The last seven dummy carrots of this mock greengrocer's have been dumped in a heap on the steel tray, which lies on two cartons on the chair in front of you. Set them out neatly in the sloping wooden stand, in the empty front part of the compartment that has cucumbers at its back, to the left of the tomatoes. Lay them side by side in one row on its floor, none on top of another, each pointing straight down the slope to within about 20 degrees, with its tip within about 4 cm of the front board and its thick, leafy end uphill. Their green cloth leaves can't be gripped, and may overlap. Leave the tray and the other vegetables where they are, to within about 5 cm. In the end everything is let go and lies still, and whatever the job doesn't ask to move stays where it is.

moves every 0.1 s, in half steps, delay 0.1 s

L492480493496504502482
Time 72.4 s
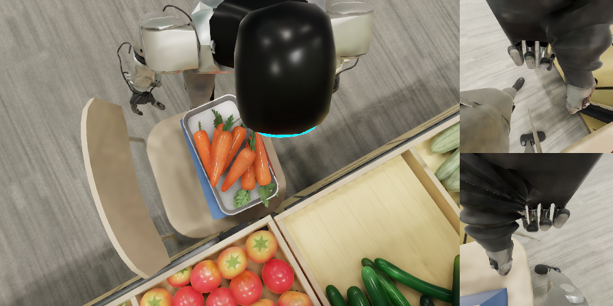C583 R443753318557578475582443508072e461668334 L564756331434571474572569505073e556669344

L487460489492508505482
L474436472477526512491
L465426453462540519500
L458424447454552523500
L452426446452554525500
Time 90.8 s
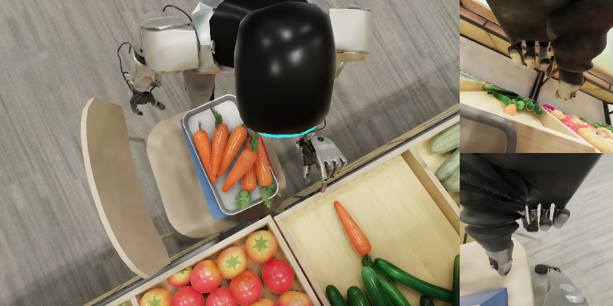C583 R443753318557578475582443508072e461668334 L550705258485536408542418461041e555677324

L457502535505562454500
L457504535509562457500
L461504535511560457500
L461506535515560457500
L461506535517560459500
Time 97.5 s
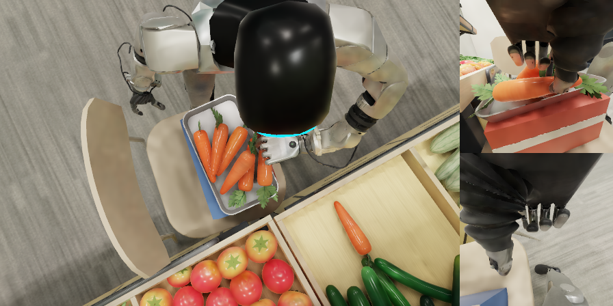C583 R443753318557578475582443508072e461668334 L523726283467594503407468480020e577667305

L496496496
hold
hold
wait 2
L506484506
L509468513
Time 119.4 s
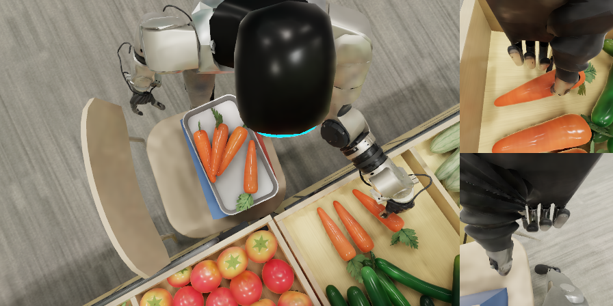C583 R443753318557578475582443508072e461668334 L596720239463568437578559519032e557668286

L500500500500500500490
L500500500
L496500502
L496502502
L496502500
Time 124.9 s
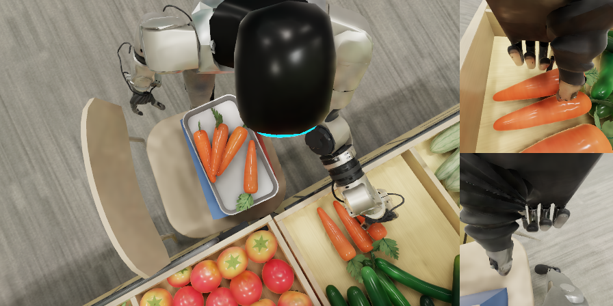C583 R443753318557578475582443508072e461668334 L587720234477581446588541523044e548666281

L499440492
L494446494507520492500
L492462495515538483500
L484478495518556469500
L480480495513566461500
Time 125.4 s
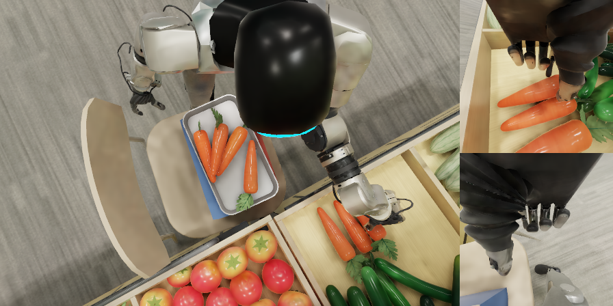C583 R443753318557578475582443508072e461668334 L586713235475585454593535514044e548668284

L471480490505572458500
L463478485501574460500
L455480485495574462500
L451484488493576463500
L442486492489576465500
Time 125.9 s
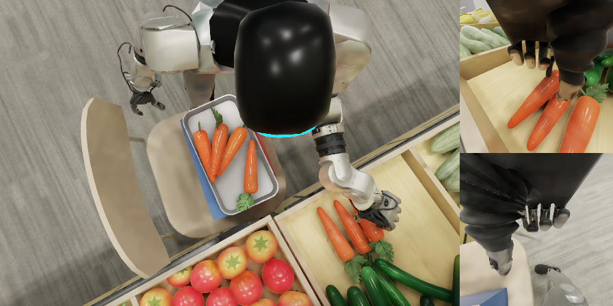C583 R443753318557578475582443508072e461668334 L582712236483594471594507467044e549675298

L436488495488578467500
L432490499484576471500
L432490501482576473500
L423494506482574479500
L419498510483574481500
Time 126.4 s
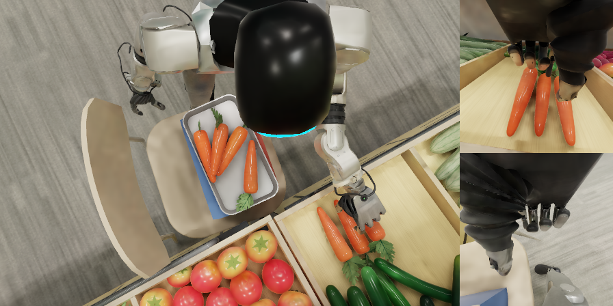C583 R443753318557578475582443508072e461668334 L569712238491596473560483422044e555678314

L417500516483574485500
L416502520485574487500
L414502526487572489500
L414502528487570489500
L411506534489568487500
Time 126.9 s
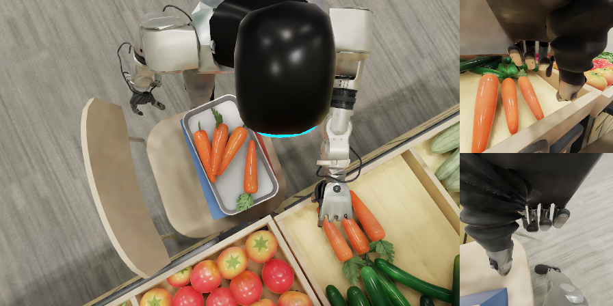C583 R443753318557578475582443508072e461668334 L551713242487594468506469405044e563675321

L413508538491568485500
L411510542495568486500
L413508542495568488500
L411506544497566488500
L410506548497566488500
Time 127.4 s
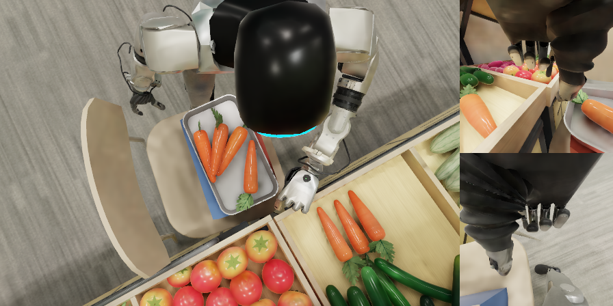C583 R443753318557578475582443508072e461668334 L531714250481594471453465419045e569673319

L408506549499566486500
L408504549499566486500
L410504552499564486500
L412504554499564484500
L414506554497564484500
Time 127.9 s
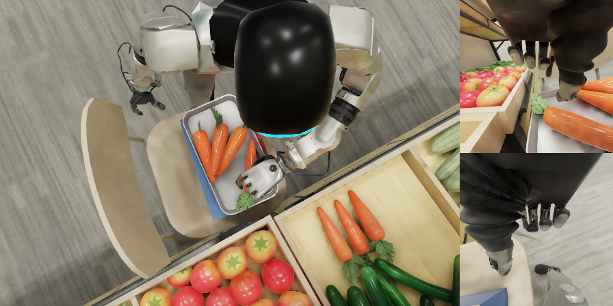C583 R443753318557578475582443508072e461668334 L511715261479595478416471454045e568673310

L416506554495566482500
L424508551489566479500
L432510547486566477500
L453510537481548483500e476488448
L470510526479532490500e491488465
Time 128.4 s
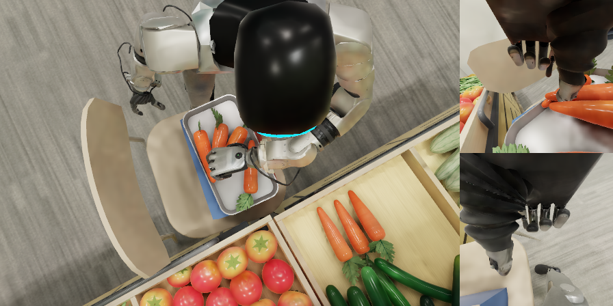C583 R443753318557578475582443508072e461668334 L494716271483596478401484504045e562673297

L485506513488512499500
L486496503496502504500
L492492493
L493490489500496504500
L493490487500496504500
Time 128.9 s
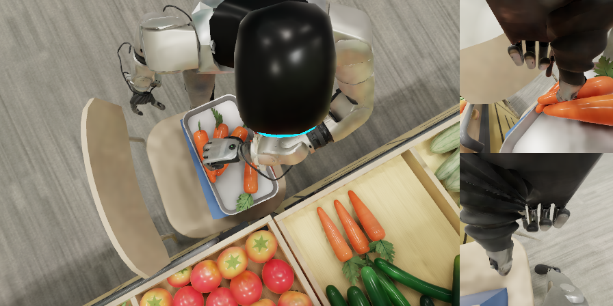C583 R443753318557578475582443508072e461668334 L492718274485595473402489516045e561672294

L493490489500496504500
L495492490
L497494492
L498496496
hold
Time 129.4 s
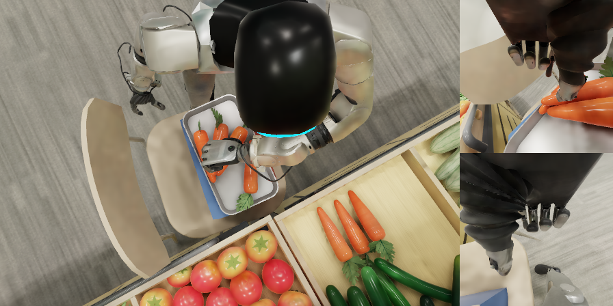C583 R443753318557578475582443508072e461668334 L491717273484595472402488515045e561672293

hold
hold
hold
L502506506500498494495
L503512510499498486495
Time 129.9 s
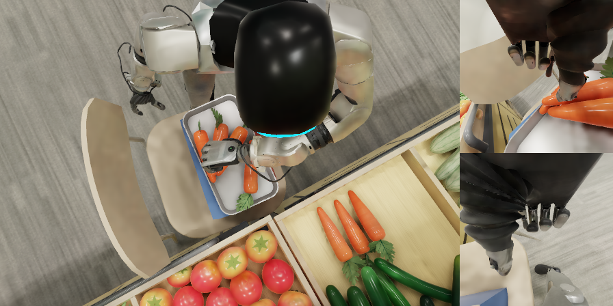C583 R443753318557578475582443508072e461668334 L491717273484595473402488514045e561672293

L503510512499498488500
L501512514499500490500
L501516512501500490500e499494486
L499514508499500490500e499490482
L501520508501500492500
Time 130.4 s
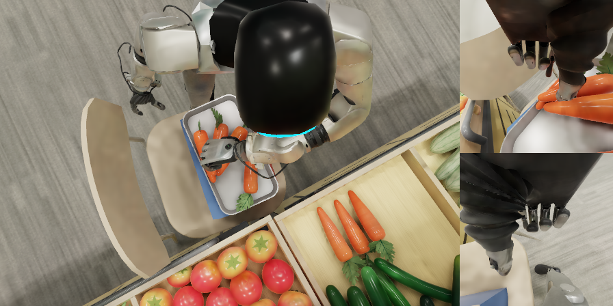C583 R443753318557578475582443508072e461668334 L492719274493595471401497513044e560672293

L501524508502498494500
L502520502
L500518498
L502520496e495494488
L502518496e495492484
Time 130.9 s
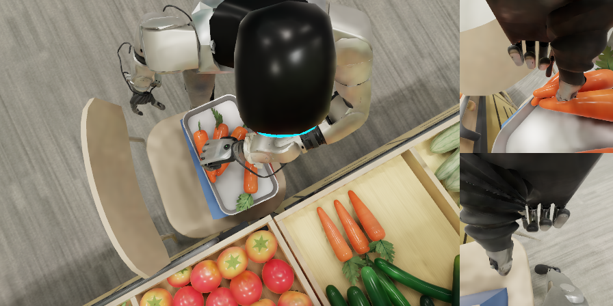C583 R443753318557578475582443508072e461668334 L492723274496596472401499512044e558671292

L502520498
L502522502
L502518498
L500514496
L500512496
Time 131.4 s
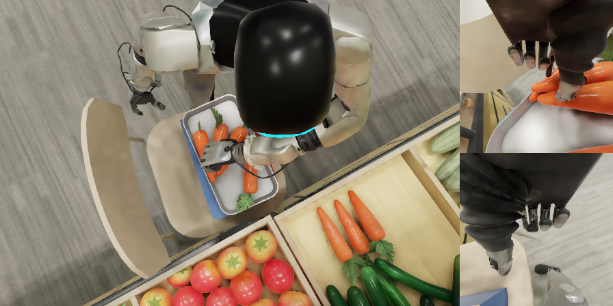C583 R443753318557578475582443508072e461668334 L492726274496596473401499512044e557671290

L500510496496502498467
L502506496496502498467e497494490
L502502498496502498486e499494490
hold
L502504504
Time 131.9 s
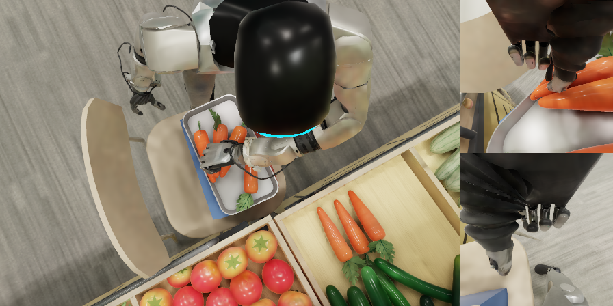C583 R443753318557578475582443508072e461668334 L492728273497596471401500512009e556670288

hold
hold
hold
hold
hold
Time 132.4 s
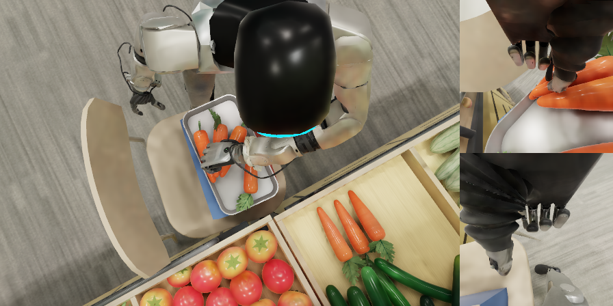C583 R443753318557578475582443508072e461668334 L492728273497596472401501512009e556670288

L500492500
L500484500
L500460500
L498440498
L522438500514496495537
L548448502527492490537
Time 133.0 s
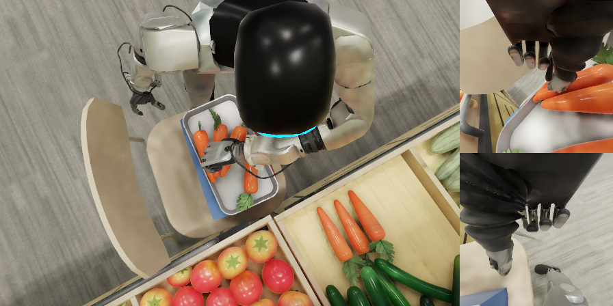C583 R443753318557578475582443508072e461668334 L493722273498596471401502512016e560668287

L580478502539488483521
L594504503546484479505
L580522504537488485500
L562528501529490488500
L534516496514494495500
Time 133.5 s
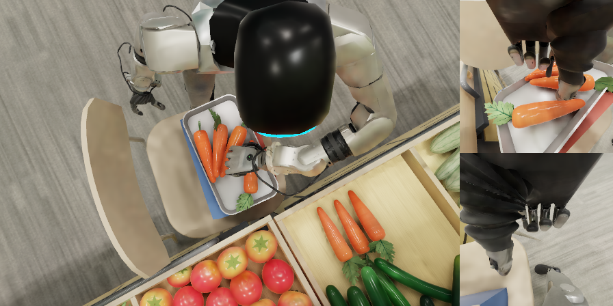C583 R443753318557578475582443508072e461668334 L510721274512599497401513506042e568663286

L518506495508496497500
L506500496
L502498496
L500498496
L500498496
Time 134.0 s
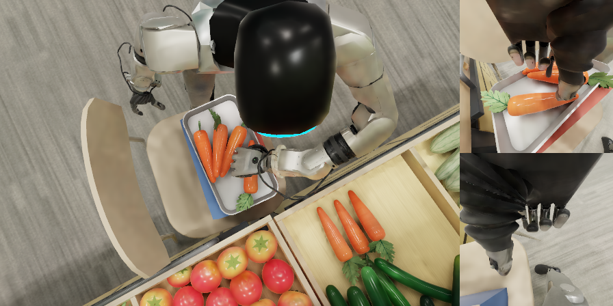C583 R443753318557578475582443508072e461668334 L513723274514599502401514505042e568662285

L502498496
hold
hold
hold
hold
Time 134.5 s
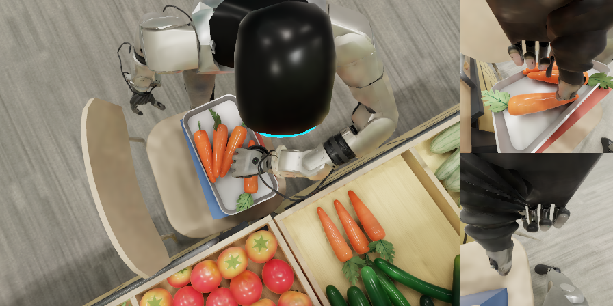C583 R443753318557578475582443508072e461668334 L513722274514599502401514504042e568662285

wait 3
L500506494500500504500
L501512490501502508500
L503514490
L506518494
L504522496500502502500
L502518496
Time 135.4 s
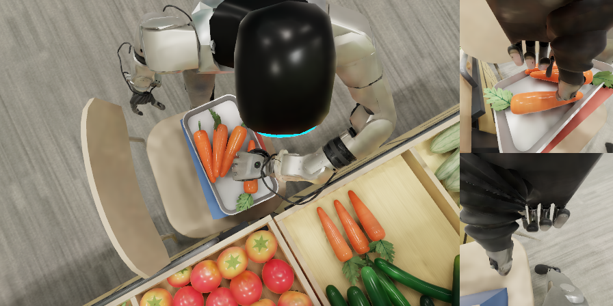C583 R443753318557578475582443508072e461668334 L513724272510599503401510504042e567662284

L504520496500502502500
L506520496
L504518498
L506520498500502500500
L504522498
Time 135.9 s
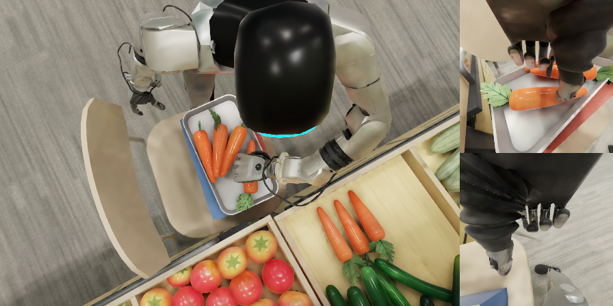C583 R443753318557578475582443508072e461668334 L513727271508600504400507504042e565663284

L506520498
L506520498
L506522500
L506520500
L506520500
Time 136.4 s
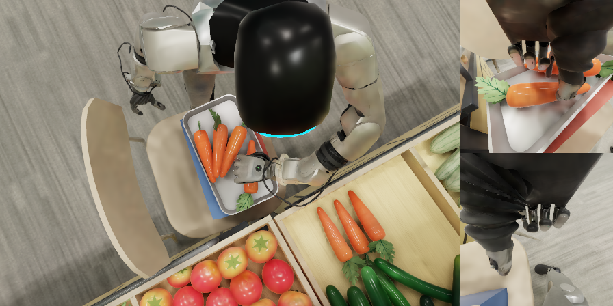C583 R443753318557578475582443508072e461668334 L513731271507600505400507504042e563664284

L506524502
L506520502
L508518503
L508516505
L506514504498504498473
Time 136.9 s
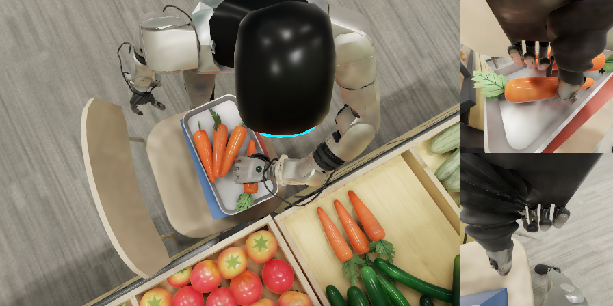C583 R443753318557578475582443508072e461668334 L514733270507600504400506504042e561665284

L504510506498504498473
L506508506500504498487
L504506504500502498491
L504506506500502498491
L504506504500502498491
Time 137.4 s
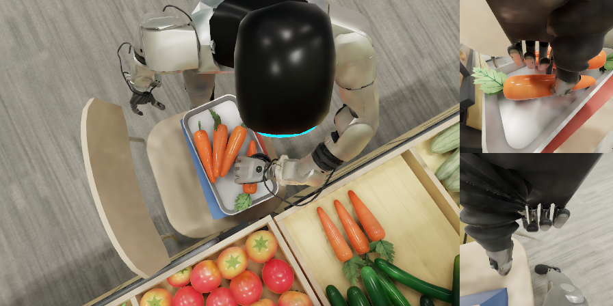C583 R443753318557578475582443508072e461668334 L514734270506600504400506504029e560666284

L504506504
L504506504
L504506504
L506506504
L506504504
L504504504
L504504504
L504504504
L502486504
L502468502
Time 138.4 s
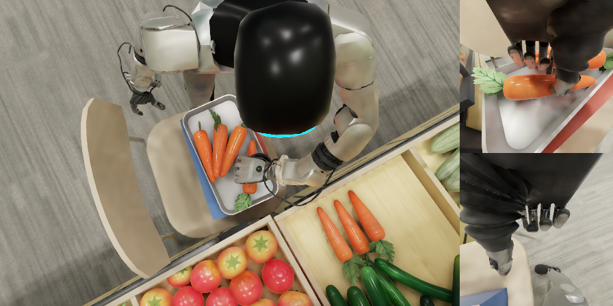C583 R443753318557578475582443508072e461668334 L514734270506600503400506505029e561665284

L513444487492496495490
L520428469484492495490
L530414450474488494490
L532408442468486496490
L537406433464484493490
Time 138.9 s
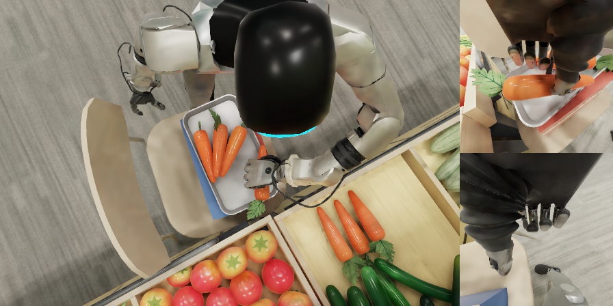C583 R443753318557578475582443508072e461668334 L522723265516599493401516500028e571660285

L537408429462484493490
L541414427463484491490
L548418425461484491490
L552424422459482491490
L556428418457482489490
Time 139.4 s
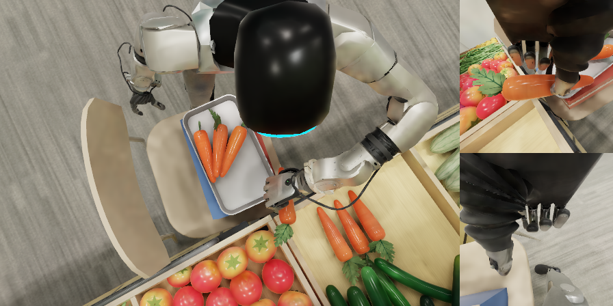C583 R443753318557578475582443508072e461668334 L533707251527592470404523484028e581650288

L561440412453482487490
L563450410451482484490
L563482412449480484490
L566510415449480484490
L553536434461484487490
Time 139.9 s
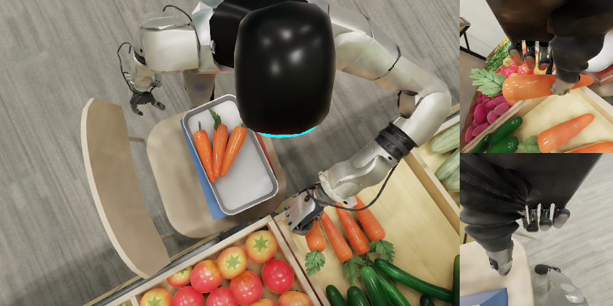C583 R443753318557578475582443508072e461668334 L546701235541575449410525464028e584647290

L538548453473490490490
L516542473484494495490
L505532484492496497490
L499522490494498498490
L497522492
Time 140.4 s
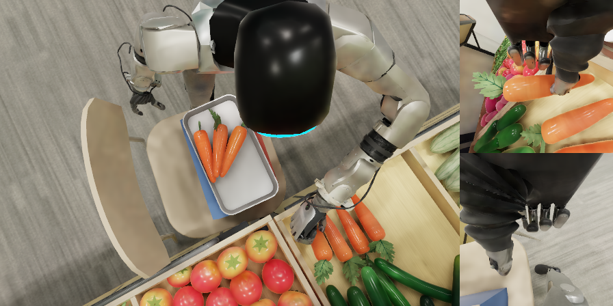C583 R443753318557578475582443508072e461668334 L549711229548566442413524456028e580655290

L496518494
L498514496
L500506498e497494490
Le499492490
hold
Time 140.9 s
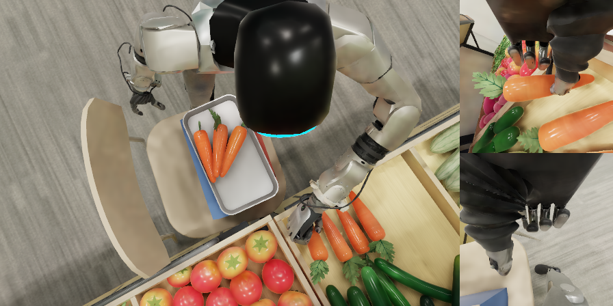C583 R443753318557578475582443508072e461668334 L548714228549564440414524456027e577657289

hold
hold
hold
hold
L502506496500498506490
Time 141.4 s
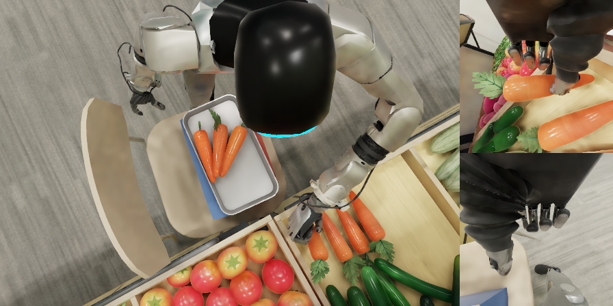C583 R443753318557578475582443508072e461668334 L549714228549564440414524455027e577657288

L502514494497496508490
L502514494497496508490
L502514494498496506490
L502516494498498506490
L502514494
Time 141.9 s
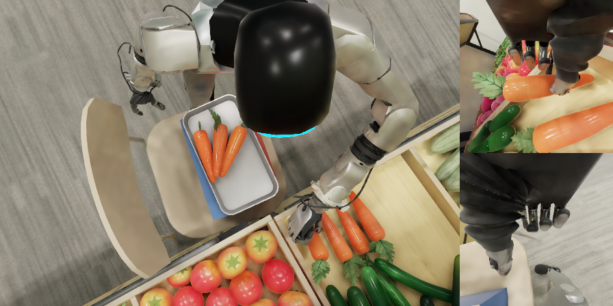C583 R443753318557578475582443508072e461668334 L549717227547566441414520454027e576658288

L507512490e491498487
L511510487e489496485
L511510489
L513510491
L513512489
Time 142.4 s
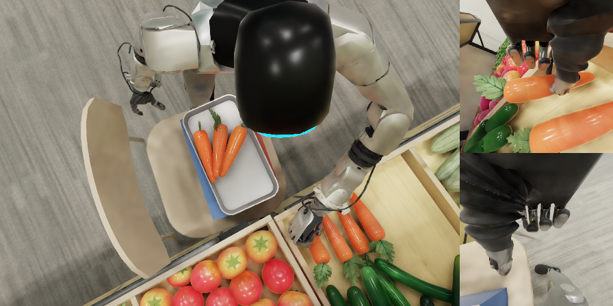C583 R443753318557578475582443508072e461668334 L550719225545566440413518454027e574659286

L511510489
L513512489
L513514489
L511512491
L513512491498498498504
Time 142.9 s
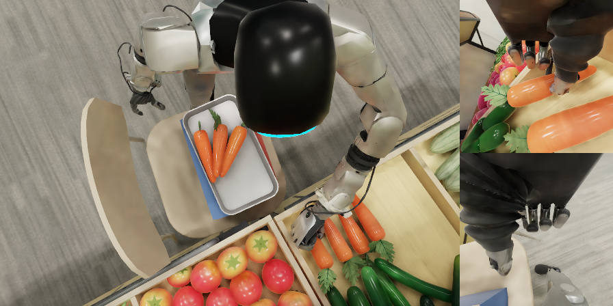C583 R443753318557578475582443508072e461668334 L552722223545566440413518454027e571660285

L513514491
L513514493
L514512495
L514512495
L512514495
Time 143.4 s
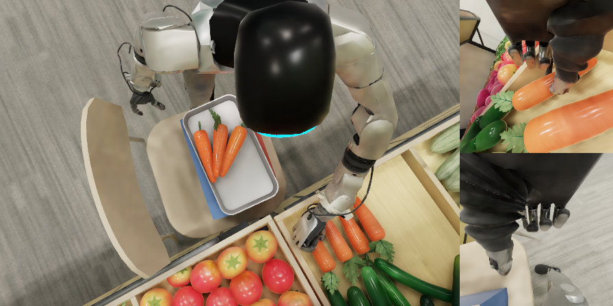C583 R443753318557578475582443508072e461668334 L553724222545566440413517454026e567662284

L512514495
L510508497
L508504499
L508504501
L508504501
